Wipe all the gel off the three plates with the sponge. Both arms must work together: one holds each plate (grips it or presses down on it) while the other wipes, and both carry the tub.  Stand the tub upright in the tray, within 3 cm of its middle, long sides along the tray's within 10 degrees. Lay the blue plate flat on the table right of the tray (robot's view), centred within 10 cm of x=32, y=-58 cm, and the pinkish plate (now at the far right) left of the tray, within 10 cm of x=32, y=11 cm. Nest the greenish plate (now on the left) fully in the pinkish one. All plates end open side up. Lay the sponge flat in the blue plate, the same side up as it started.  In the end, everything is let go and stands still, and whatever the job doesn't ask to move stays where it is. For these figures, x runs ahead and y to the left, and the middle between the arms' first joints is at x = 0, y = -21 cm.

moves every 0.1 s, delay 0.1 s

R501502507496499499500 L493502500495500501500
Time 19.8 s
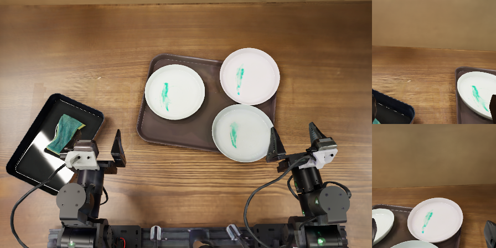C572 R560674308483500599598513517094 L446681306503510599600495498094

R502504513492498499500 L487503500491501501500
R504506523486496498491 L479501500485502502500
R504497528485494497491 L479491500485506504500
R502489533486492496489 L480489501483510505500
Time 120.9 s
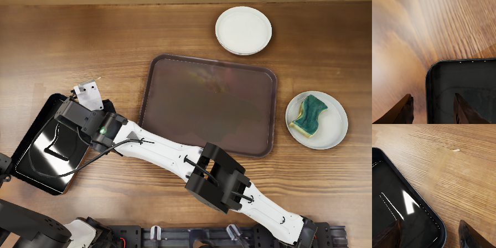C572 R434705329466573559591509541049 L379705285479596520543491590034

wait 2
R501509501499499499500 L500510499498500497500
R502518502498499498500 L500518498497500495500
R502518502 L500518498497500495500
R502520501498499498500 L500521498496500494500
R502519502 L501521498497500494500
R503519502498499498500 L501522498496500494500
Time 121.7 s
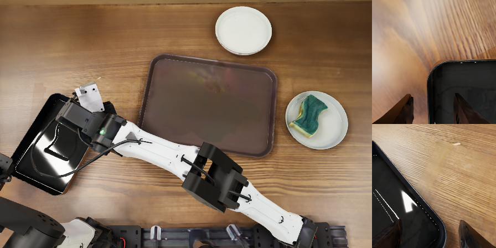C572 R434709329467574559591508541049 L379709285482597518542491590034

R505522501497499496500 L501520498497500495500
R506522501497499496500 L502517499497500496500
R505519502498499497500 L502516499497500496500
R504513503 L503517498497500495500
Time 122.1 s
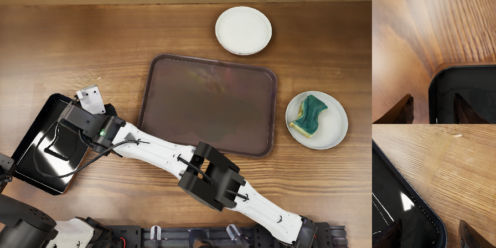C572 R434714329469575558591506541049 L378713285485598516542491590034

R505512504498499498500 L503518499497500495500
R506515504498499497500 L503516499498501495500
R506514504498499498500 L503513499498500496500
R505509504 L502510499498500497500
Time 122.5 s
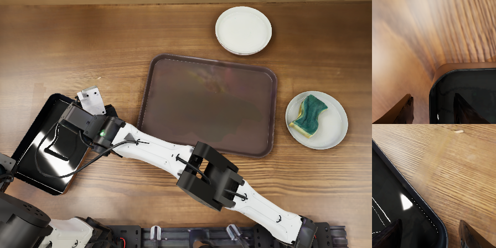C572 R434716329469576558591505541049 L379716285488598514542492591034

R505505504 L502508499
R504505503 L502508499
R504505503 L502507500
R505505503 L502507500
R505505502 L502506500
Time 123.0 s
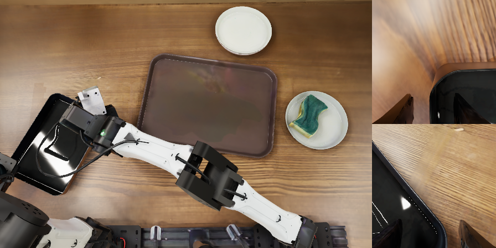C572 R434717330469576558591506541049 L379717285489598514541492591034

R504505501 L501503500
R502501499
hold
hold
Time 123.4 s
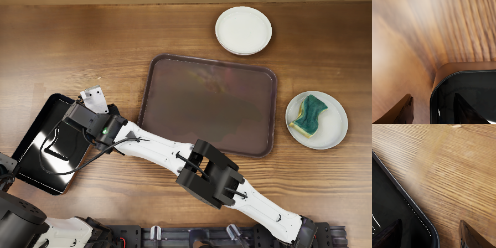C572 R435719330470577556591505542049 L379718284490599513541492591034

R499497500
R499496500
R499496500
R499496500
R499496500
R499496500
R499496500
R499496500
R499496500
R499497500
R499497500
R499497500
R499497500
R499497500
R499497500500500500460 L500500500500500500467
R499497500500500500460 L500500500500500500467
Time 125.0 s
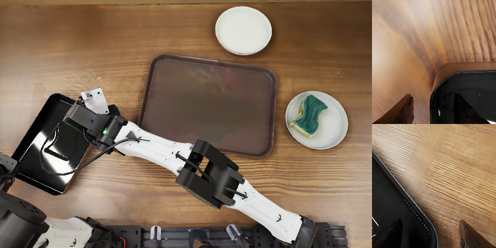C572 R435719330470577556591505542039 L379718284490599513541492591023

R500497500500500500473 L500500500500500500489
R500499499501497497486
R500499499502497497487
R500499500502497497487
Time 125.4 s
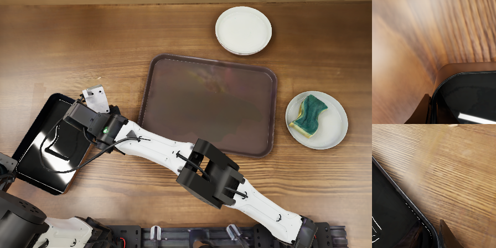C572 R435719331469577556592508539015 L379718284491599513542492590005

R501499500501497497487
R498484500502497499490 L498491500501500501496
R494468501503497501490 L495482500502500502496
R494448501505498504490 L494466501504500505496
R492431502508499508490 L491452503506500508496
R497424502509501510490 L493442507507502510496
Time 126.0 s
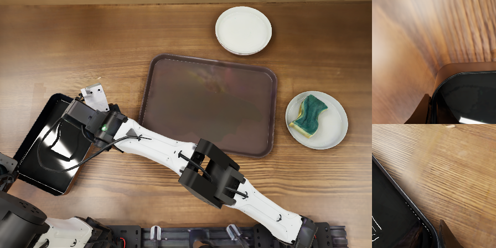C572 R437715330471578555591505540015 L381716284493599512541491591005

R503423502509503510490 L496441510508503510496
R518442499507507508490 L505457516506507509496
R532462497504510507490 L513472519503510508496
R535477496502512506490 L515482519500511506496
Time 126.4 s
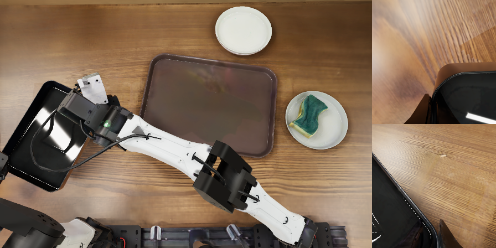C572 R440699331470573561592506539014 L383703287490597520545486588005

R536482495502513505490 L517485519500511506496
R537484494502514505490 L519486520500511507496
R535485495502514505490 L518485519500511507496
R536487495502514505490 L521486519500511506496
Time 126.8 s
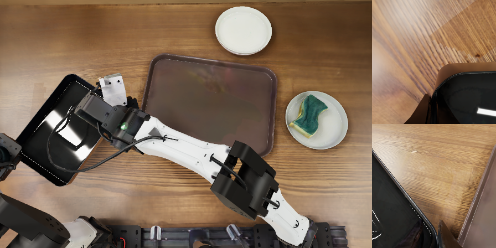C572 R454697331477573564596506527013 L390701295493597522557485581005

R538488494502515506490 L523487520500511506496
R534489495502514506490 L521487518500510506496
R535489494503515505490 L523487519501510506496
R537490494503516505490 L524486521501511506496
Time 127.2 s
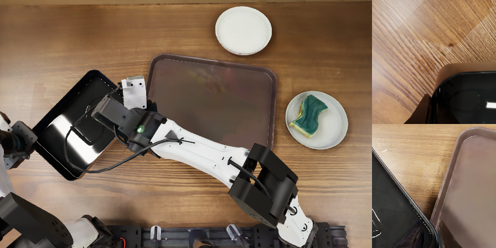C572 R466696329486574566599506515013 L399700302496597523567486573005

R533490494503515505490 L522486520501510506496
R533490494503515506490 L523485522501511506496
R535492494503516506490 L525485524502512506496
R532493494503515505490 L523486522502511506496
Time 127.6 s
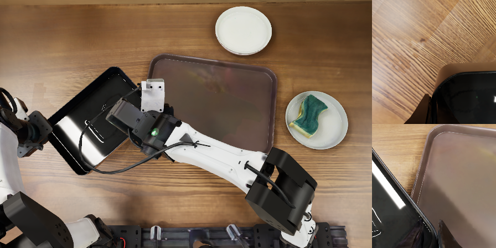C572 R478695328494573568600506503013 L408699309499597523575486565005

R533495494503516505490 L525488523501511505496
R534498494502517505490 L527489525501512505496
R533499494502516504490 L526491524501512505496
R533499494503516504490 L528491524501512504496
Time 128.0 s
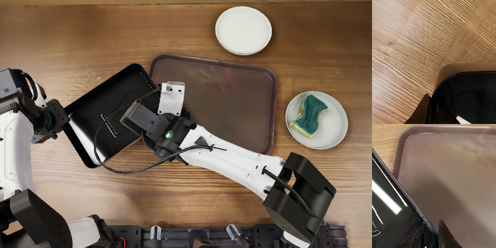C572 R490694326502573568599506490013 L418698316501597524583486554005

R533501494503517505490 L529491526502512505496
R532501495503516504490 L529491525502512504496
R532501495503516504490 L531492525502512504496
R532502495504517504490 L532491527502512504496
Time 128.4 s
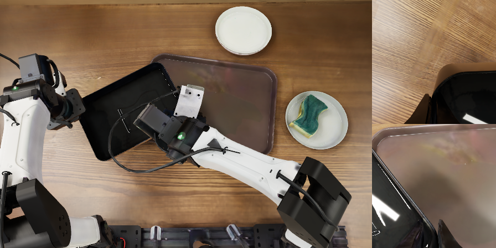C572 R500694324511574567597506478013 L427697323503597524589486544005

R532503495504516503490 L532492526502512504496
R531504495504516503490 L532492526502512504496
R531504495503516503490 L534493526503512503496
R531504495503516502490 L534493525503512503496
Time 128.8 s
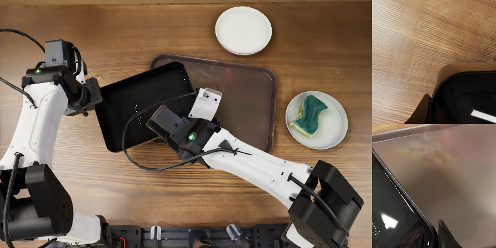C572 R510695323519574565593507465013 L438698331506597523594487531005

R531505496504516502490 L536492525503512503496
R531505496504516502490 L537491527503512503496
R531506496504516502490 L537491526503512502496
R530507496504516501490 L538493525503512502496
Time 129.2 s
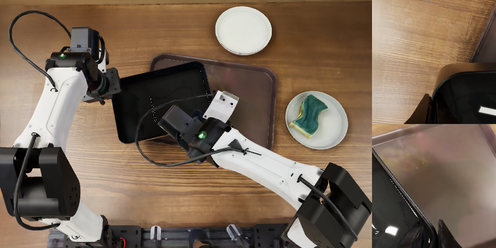C572 R520696321527574562588507453013 L449698339508597522597488519005

R530508496504516501490 L539494524502512502496
R530508496504516501490 L540495524502512502496
R531508496504516500490 L542495524502512501496
R530508496503516499490 L542496523502512501496
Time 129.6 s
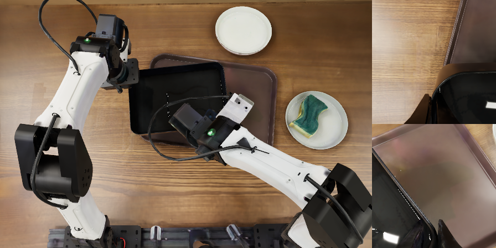C572 R528698320534574557581507442013 L461699347510597521599488506005

R530508496503516498490 L543496523502512501496
R522506497504512498490 L531494516502509501496
R522508497504512498490 L531496515502508501496
R522509498504512498490 L531497514502508501496
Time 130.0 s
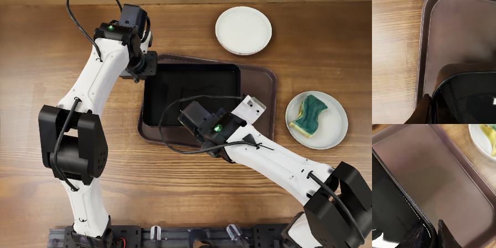C572 R535699319541575552574507433013 L471701354512598518599488495005

R524511497504512498490 L534499515502509501496
R522510497504511497490 L531500512501508501496
R517507498504509497490 L521497508502505501496
R512510499504507497490 L514499504502503501496
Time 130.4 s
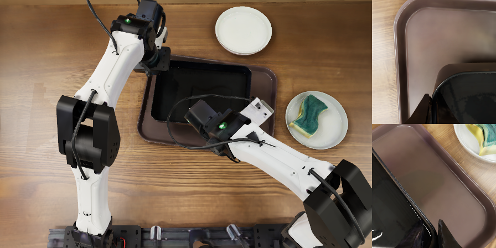C572 R540701319545575548568506427013 L479704359514598517598489487005

R509512499504505497490 L510502502
R510515499504505496490 L509505502
R509515499503505496490 L508506502
R509516499503505496490 L506507501501501501496
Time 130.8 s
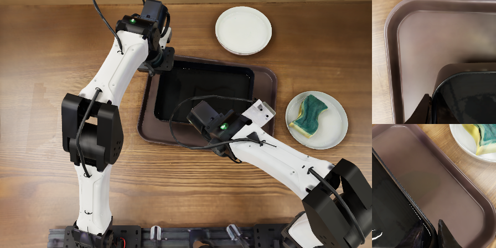C572 R542703318546575548567507426013 L481705360514598517598488485005

R508517498502505496490 L506509499
R509517498502505496490 L506510498
R509517497502504496490 L506510497499501501496
R509514497502504496490 L505507497
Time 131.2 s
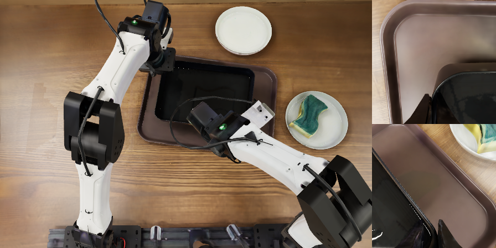C572 R542705319546574548566507425013 L482707360515597517598488484005

R508512497502504496490 L505505497
R508510498502504496490 L504502497
R508509498502504496490 L504501497
R508508498502504496490 L503501497
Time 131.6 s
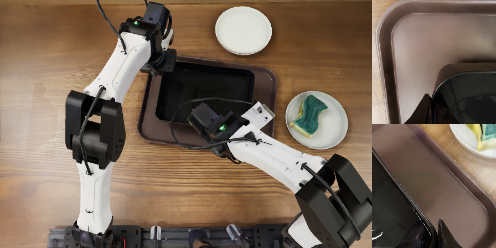C572 R542706319546575547566507425013 L482709360515597517598488484005

R508508498502504496490 L503501497
R507507498502504496490 L503500496
R507505498502503497490 L502500495
R506503499502502497490 L501499495
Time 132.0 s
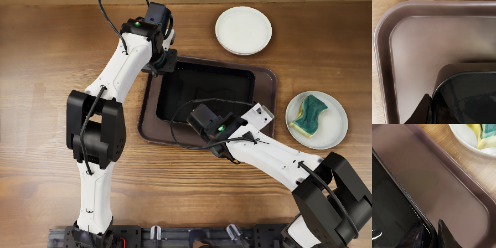C572 R542708318547574547565507424013 L483709361514597518598489482005

R507501500502502497490 L501498495
R506499502502501497490 L499498496
R505499502502501497490 L500497498
R504498502501501497490 L499497498
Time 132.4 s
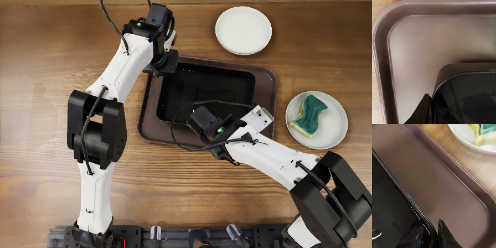C572 R542709318548574547564507424013 L484710361514597518598489482005

R504498502501501497490 L499497498
R503497502 L499497498
R503497502 L499497498
R502497502 L499497499
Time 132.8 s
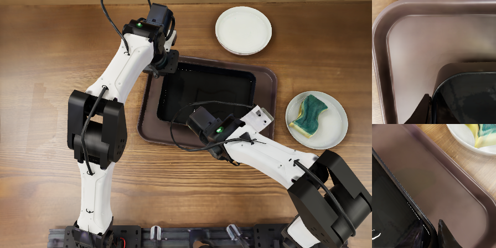C572 R543709318549573547564506424013 L484710361514597518598489482005

R501497502 L498497499
R501497502 L498497499
R501498502 L498497500
R500498503 L498497500
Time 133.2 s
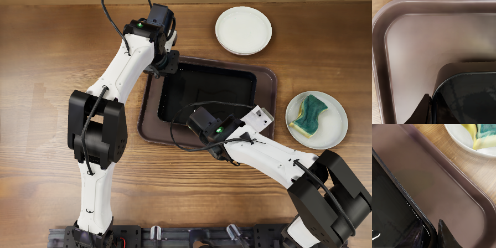C572 R543709318550573547564505424013 L484710360514597517598489482005

R500498502 L498497500
R500498502 L498497500
R499498502 L498497501
R499498502 L498497501
R501505502 L501506502500500501496
R503511502501502500490 L503513502499501501496
R504514501 L504518503
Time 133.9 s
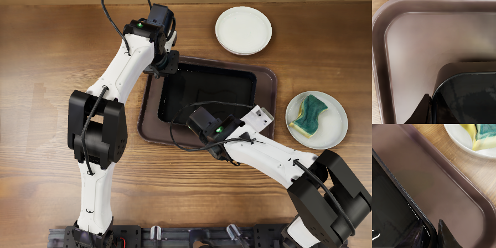C572 R543709318550573547565505424013 L484710360514598517598489483005

R506516499 L506522502
R508517497 L508526501497502500496
R508518495498502500490 L508529499496502500496
R508516494497502500490 L508529498496502500496
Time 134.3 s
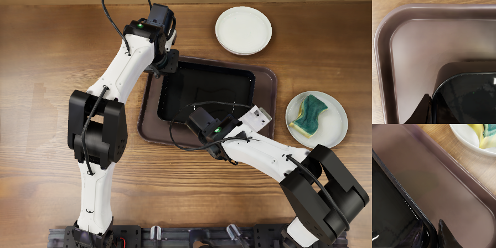C572 R543712320550571549564507424014 L484710362512597520598491483005

R508516493497502500490 L508530497496502500496
R507516493497502501490 L508530497496502500496
R507517493497502501490 L507531497496502500496
R507517493497502501490 L507531497495502499496
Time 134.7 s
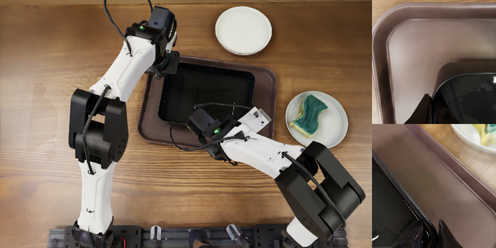C572 R543714320551571549564506424014 L484713362512597520598491483005

R506515492497502501490 L507529496495502499496
R506512492497502501490 L507527496495502500496
R506511492497502501490 L506525496496502500496
R506511492497502501490 L506525496496502500496
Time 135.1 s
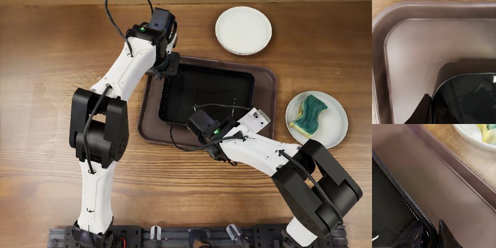C572 R543716320551571549564506424014 L484714362512597520598491483005

R506511492497502501490 L506525496495502500496
R506511492497502501490 L506525496495502500496
R506511492497502501490 L506524496496502500496
R506511492497502501490 L506524496496502500496
R506510493497502501490 L505524495495502500496
R506510493497502501490 L505524495495502500496
R506513493497502501490 L505528495495502500496
R506516493497502501490 L505531495495502500496
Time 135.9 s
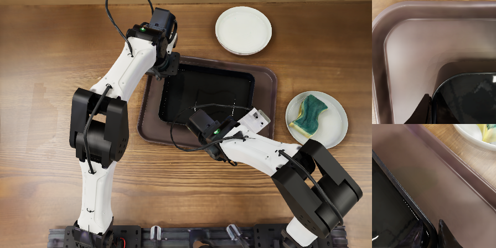C572 R543716320551571549564506424014 L484714362512597520598492483005

R506518492497502501490 L505534495495502500496
R507516492497502500490 L505536495495502499496
R506514492497501500490 L504539494494501499496
R506513491496501499490 L504540494494501499496
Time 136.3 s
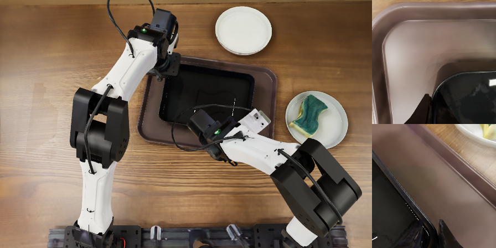C572 R544717320551571549563507423014 L484715362512597521598492482005

R506514491495501499490 L503538493493502499496
R504514491495501500490 L503537493493502500497
R504514491495500501490 L503536493493502500497
R503514490494500501490 L502535492493502500497
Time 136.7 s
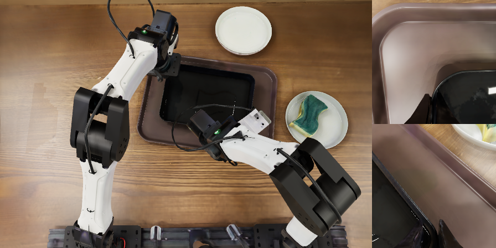C572 R544717320552569550563508423014 L485716363512597522598491483004

R503514490494500501490 L502534492493502500497
R502514490494500501490 L502534492493503500497
R502514490494500502490 L502534493493503500497
R502514490494500502490 L502534493493503500497
R501508494494500502490 L501519496494503500497
R500502499494500502490 L500504499494503500497
R499501500494499502490 L501499501494503500497
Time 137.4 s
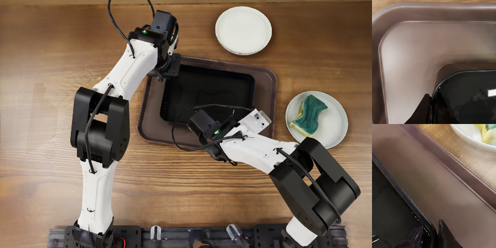C572 R545717320553569549562508422014 L485716363512597520598491483004

R498501501495499502532 L500498503497503500533
R498501502497500502532 L501497504500503499533
R494502500496499504522 L502497510503504499520
R484504499496497509500 L503497512504506498500
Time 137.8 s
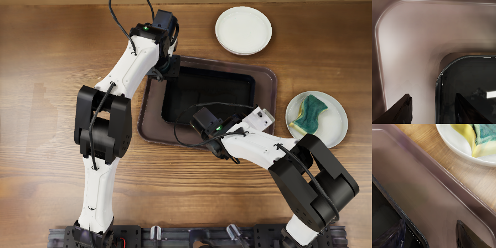C572 R549716321559565548561503421044 L484717359510599512599491487036

R482505498495497511500 L503497512504506499500
R481506497495497511500 L503497512504507499500
R478494498498497515500 L502488511506507498500
R476482498502497518500 L502480507507506498500
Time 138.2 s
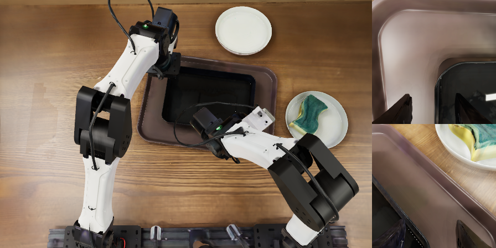C572 R549715321559565548561503421044 L485715361511598515599491487036

R475463496504497518500 L502467505509505498500
R476452494503497516500 L501452505511504497500
R477463499500491511500 L493444498511501497500
R480478507497486508500 L486444491509499497500
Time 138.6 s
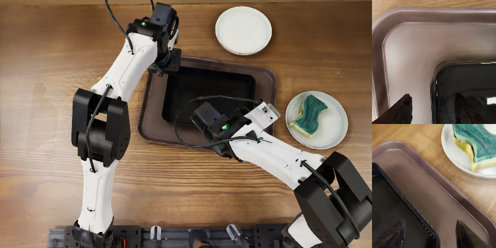C572 R547702322553566553562513422044 L486708363514597521598489484036

R485493505493485503500 L485459486506498498500
R487499506491483500500 L475480480501494500500
R489502508491483500500 L466495474497491500500
R490502509490482499500 L460500471495488501500
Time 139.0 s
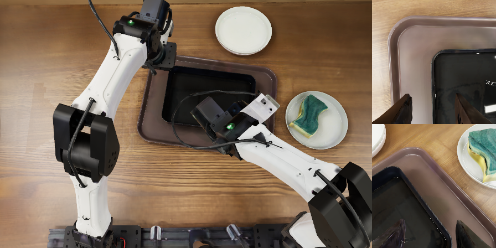C572 R544697326549564559571511430044 L482696358515595526598488486036

R491504507489481498500 L458497472497486500500
R491506507488480497500 L459494472498486500500
R492507506488479497500 L459494471498486501500
R492509505488479497500 L460496471498486501500
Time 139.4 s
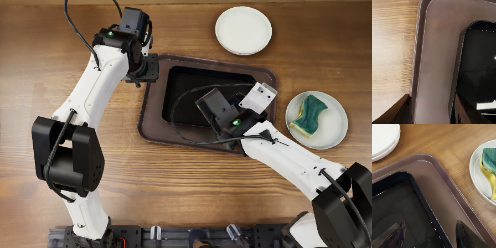C572 R544695331545563563580503439044 L471697349512597522599487500036

R492510504487478497500 L460498470497486501500
R492511504487478496500 L460499470497486501500
R492512504487478496500 L459499470497486501500
R491511504488477496500 L459499468496487501500
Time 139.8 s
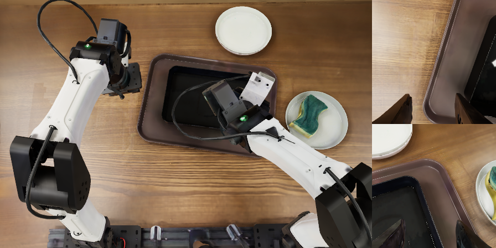C572 R545694336542563565587493452044 L460696340510597520598487515036

R490511504488477497500 L459500467496487502500
R490511504488477497500 L460500467495487502500
R489511505488477497500 L461501466495487502500
R488510506488476497500 L460501466495487502500
